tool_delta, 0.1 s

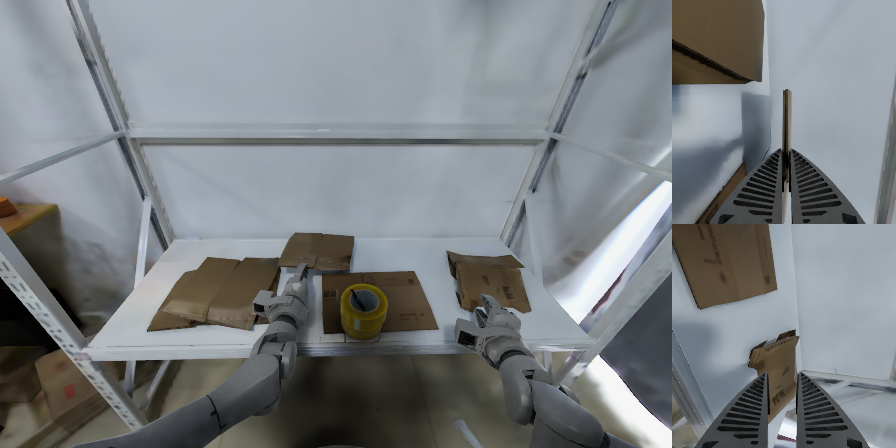R 402 574 502, 26 36 89, 10 -93 35, 37. L -92 576 649, 9 14 99, 1 -99 14, 8. Base. Camera 673, 1 54 84, 100 -1 0

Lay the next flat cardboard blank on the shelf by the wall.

R500500500500500500501 L501490507500500500492 B500500500
